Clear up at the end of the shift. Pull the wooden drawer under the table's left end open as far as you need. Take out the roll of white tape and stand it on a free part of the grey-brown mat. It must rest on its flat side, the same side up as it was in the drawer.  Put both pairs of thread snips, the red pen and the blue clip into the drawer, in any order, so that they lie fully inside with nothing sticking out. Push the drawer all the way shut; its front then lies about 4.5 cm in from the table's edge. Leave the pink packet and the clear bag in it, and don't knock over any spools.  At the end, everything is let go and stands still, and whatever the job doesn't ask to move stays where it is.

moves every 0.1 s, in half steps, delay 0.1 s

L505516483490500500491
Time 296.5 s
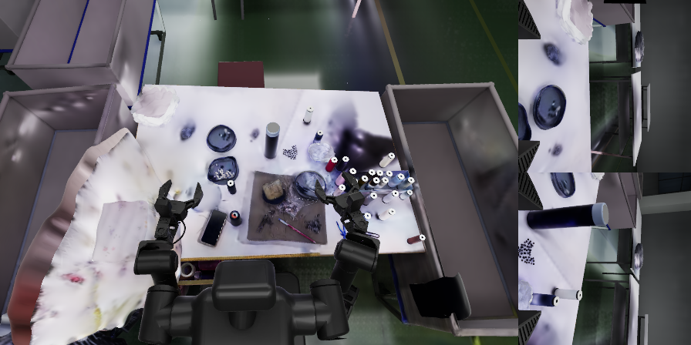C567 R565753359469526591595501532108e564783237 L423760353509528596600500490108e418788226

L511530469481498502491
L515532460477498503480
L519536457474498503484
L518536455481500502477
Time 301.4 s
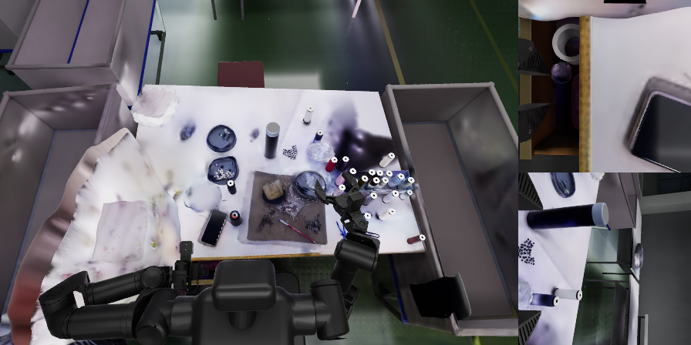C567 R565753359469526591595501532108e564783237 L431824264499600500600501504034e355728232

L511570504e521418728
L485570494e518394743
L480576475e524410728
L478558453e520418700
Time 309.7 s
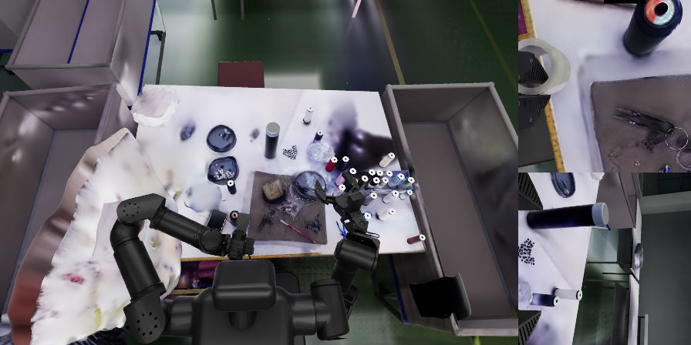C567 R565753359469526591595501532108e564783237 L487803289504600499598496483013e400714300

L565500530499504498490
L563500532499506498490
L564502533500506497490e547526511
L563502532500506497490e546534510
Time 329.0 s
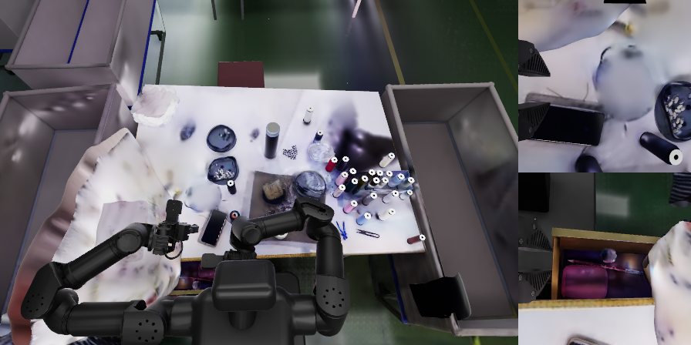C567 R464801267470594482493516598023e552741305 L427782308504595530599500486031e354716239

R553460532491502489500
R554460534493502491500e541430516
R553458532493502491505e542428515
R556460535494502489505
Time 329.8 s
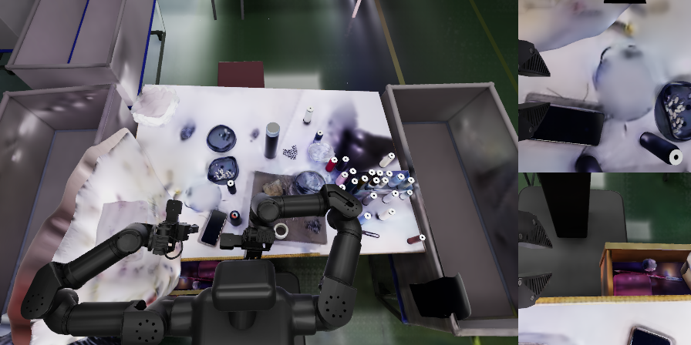C567 R488787273482593468496532595030e570723306 L427782308504595530599500486031e354716239

R566484535506506501500
R565488530505506503500
R565494528505506506500
R564498526506506508500e580506450
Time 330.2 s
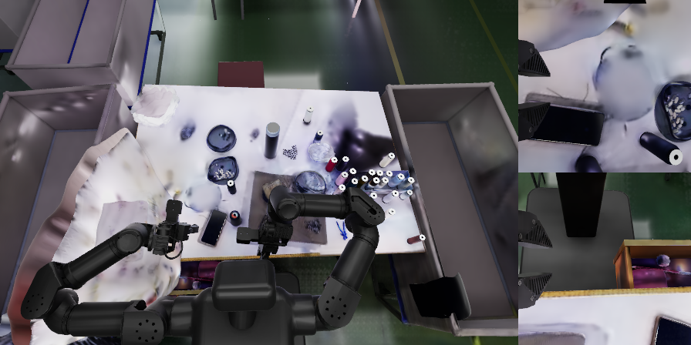C567 R502784278480593470498530595030e584720300 L427782308504595530599500486031e354716239

R565498525508506507500e584494442
R568496528509506505500
R567498526508506507500
R567498526509506508500
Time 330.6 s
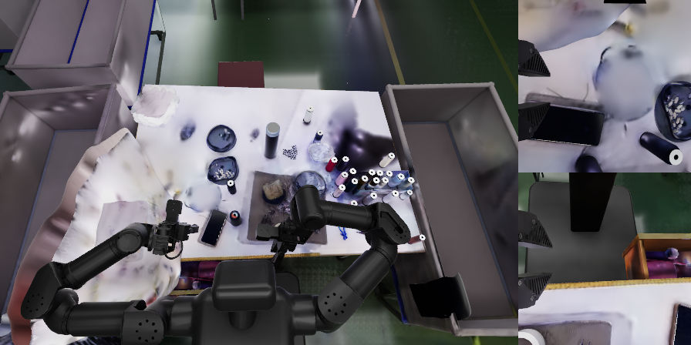C567 R516784281475593473500528596030e601720286 L427782308504595530599500486031e354716239

R569498527511506507500
R569498522509506505500e577454378
R572500520508506504500e567436371
R576500522508508504500
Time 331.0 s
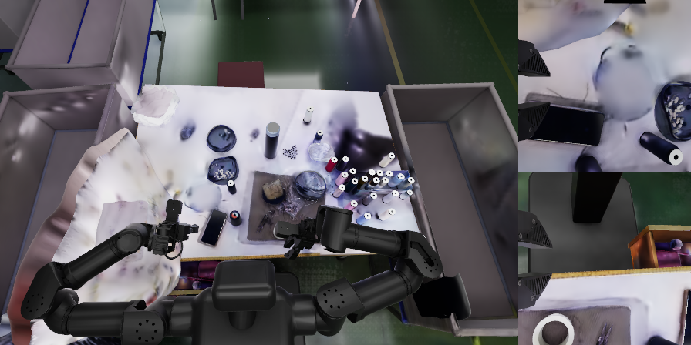C567 R529784286469593478501523597030e615714263 L427782308504595530599500486031e354716239

R576500522507508505500
R575502520507508505500
R576502522505508503500
R576502522505508503500
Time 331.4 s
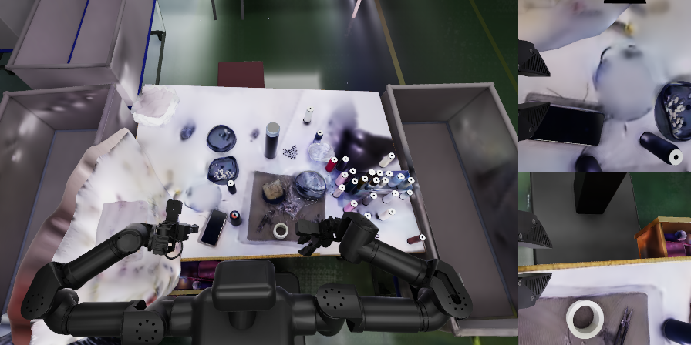C567 R543784289464592483503519598030e621703240 L427782308504595530599500486031e354716239

R577502523507508505500e492444425
R579502522507508505500e489448437
R581502522506508501500
R576500522505508503500
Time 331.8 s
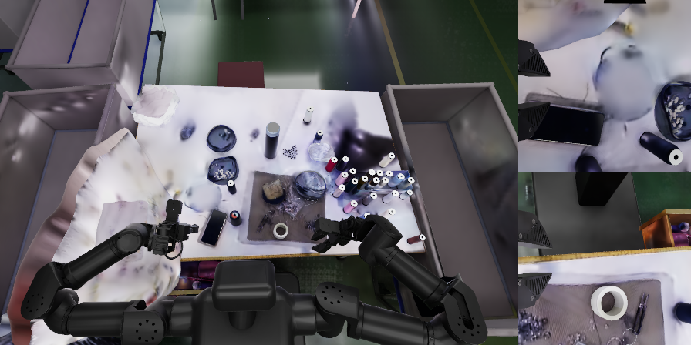C567 R557784293460591488506515599030e619695227 L427782308504595530599500486031e354716239

R574500523507508505500
R579500522507508502500
R577500523507508502500
R577498526508508504500
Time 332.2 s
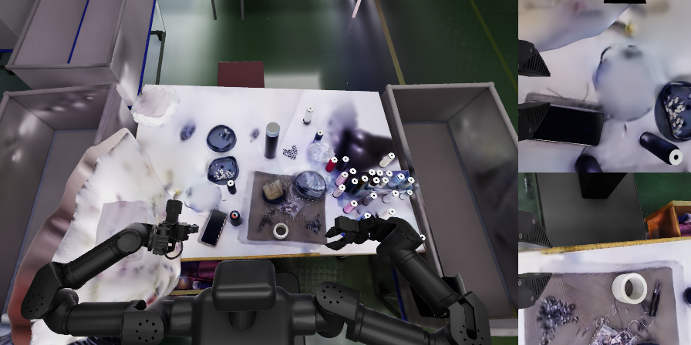C567 R571784296456589493510512599030e618692221 L427782308504595530599500486031e354716239

R577498523507506505500
R577498523507506505500
R578500525508508504500
R577500523508508504500e502500506
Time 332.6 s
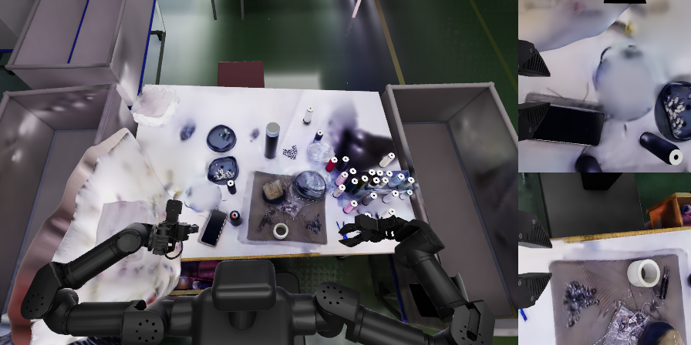C567 R585784300451587499513509599030e618693220 L427782308504595530599500486031e354716239

R574500523508506504500e503502510
R575500520505506503500
R573500521505506503500
R573498524508506504500
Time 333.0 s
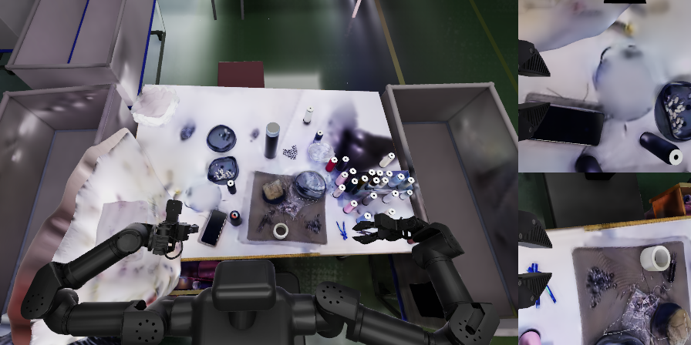C567 R599784304448585504517505598030e619695222 L427782308504595530599500486031e354716239

R573502524508506504500
R574504523507508505500
R569516522505508503500
R566528522507506502500
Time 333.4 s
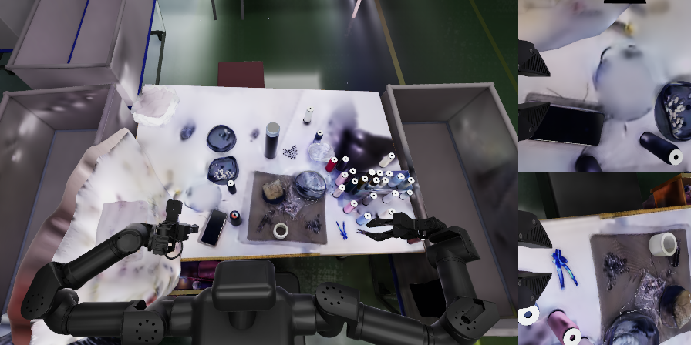C567 R613785308445583510521502598030e620700227 L427782308504595530599500486031e354716239

R549546517504504502500
R537560512503504500500
R519560508
R508554501
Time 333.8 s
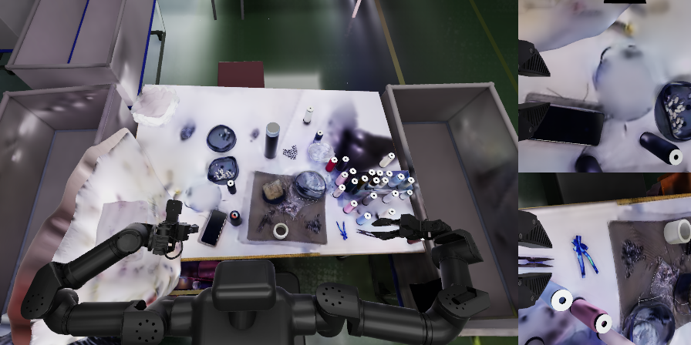C567 R620796310444582513523500597030e621706234 L427782308504595530599500486031e354716239

R502544503
R502524503
R502518503
R504520505
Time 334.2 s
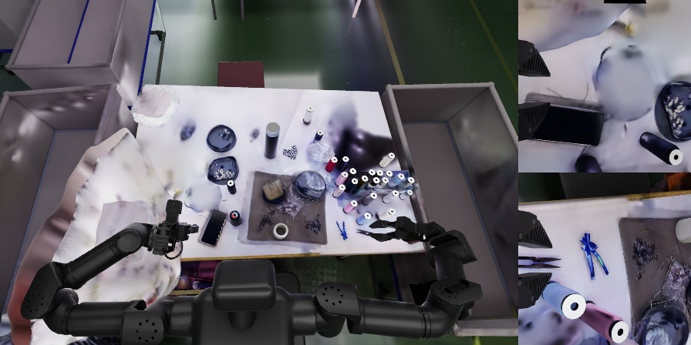C567 R620802310444582513523500597030e622709238 L427782308504595530599500486031e354716239

R501522502
R502516503
R502514503
R502514503
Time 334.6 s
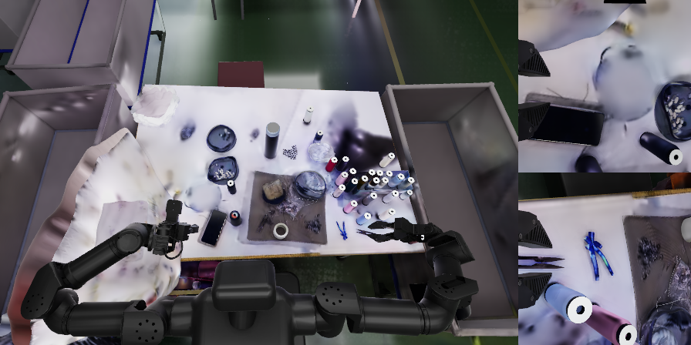C567 R620806310444582513523500597030e621711240 L427782308504595530599500486031e354716239

R502514503
R504512505
R501506504
R502502503
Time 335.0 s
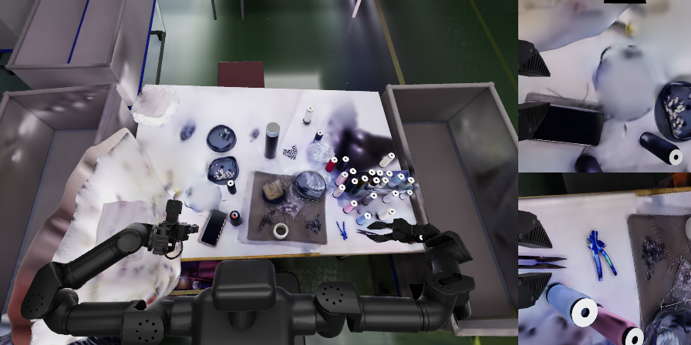C567 R620809310444582513523500597030e621712241 L427782308504595530599500486031e354716239

R502498503
R502498503
R502498506
R502498506
R501498504
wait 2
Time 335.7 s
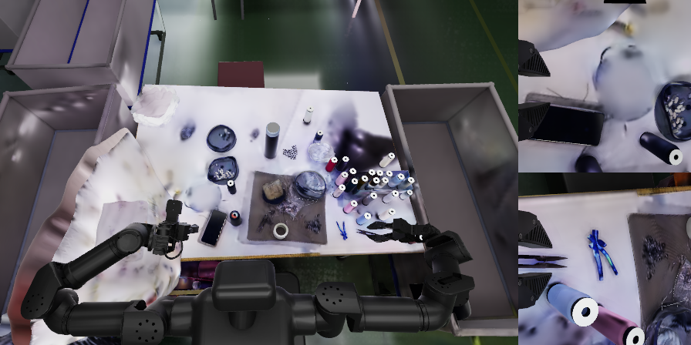C567 R621809310444582513523500597030e621712242 L427782308504595530599500486031e354716239

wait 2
R502510503500502500500
R502520506500506500500
R500526503
R500526497
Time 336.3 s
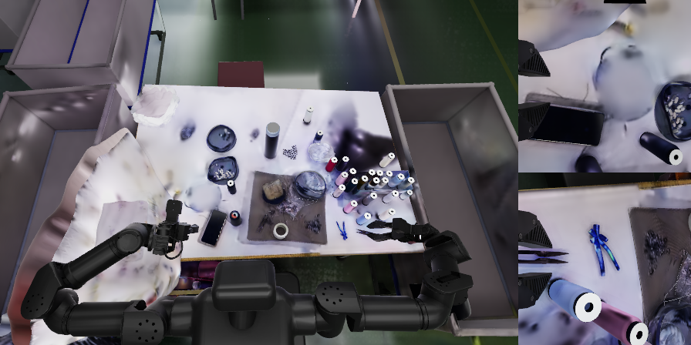C567 R621812311445582515526499597030e621714243 L427782308504595530599500486031e354716239

R500524497
R500524497
R499514498
R498506497
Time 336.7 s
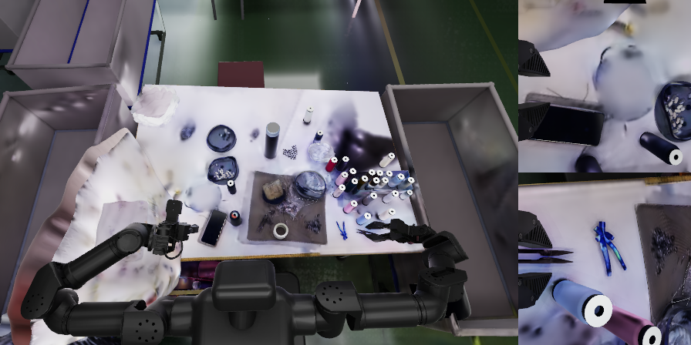C567 R621815311445582515526500597030e621716245 L427782308504595530599500486031e354716239

hold
hold
hold
R500502497498502501470
R502502499498502501470
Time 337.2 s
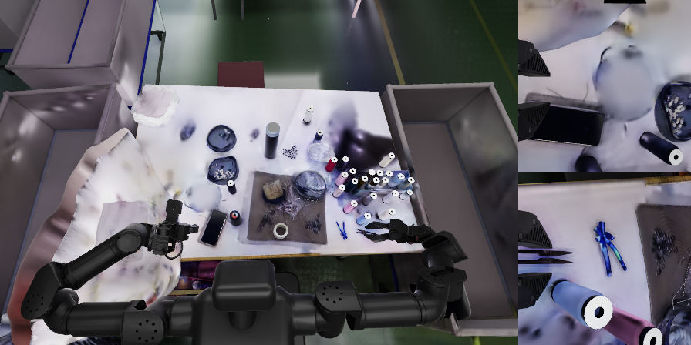C567 R621815312445582515526500596022e621716245 L427782308504595530599500486031e354716239

R500500497500500500479
R499500498500500500489
R499502498500500500489
R502500499500500500489
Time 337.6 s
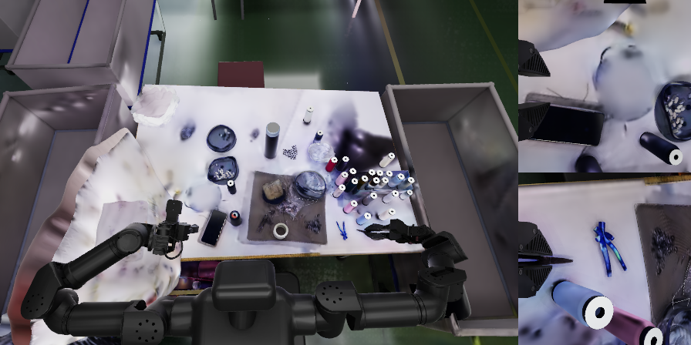C567 R621815311445582515526500596012e621715244 L427782308504595530599500486031e354716239

R502458499
R500416500
R503386510
R500386510
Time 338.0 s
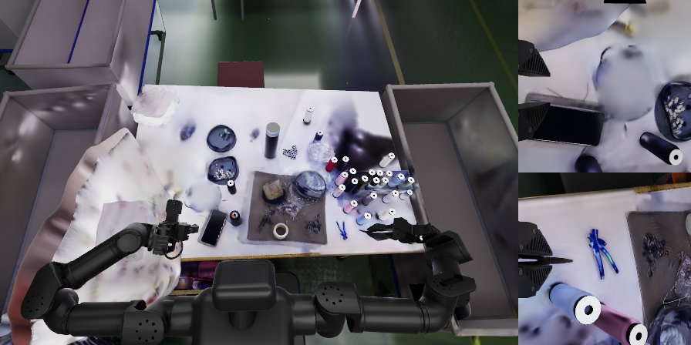C567 R621803310445582514526502596012e621709238 L427782308504595530599500486031e354716239

R500388510
R499388508
R499430508
R501472507e499484498
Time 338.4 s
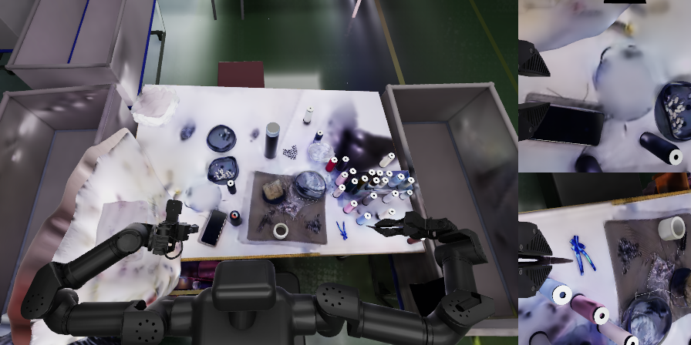C567 R621784311445582515526500596012e621703230 L427782308504595530599500486031e354716239

R498496501e499492506
hold
hold
hold
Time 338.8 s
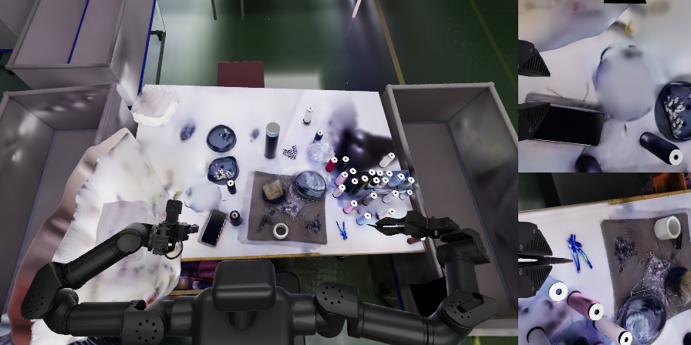C567 R621784311445582515526500596012e621700229 L427782308504595530599500486031e354716239

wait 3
R471500495
R443500486500498500490
R428498480498494501490
R428498480
R428500480498496501490
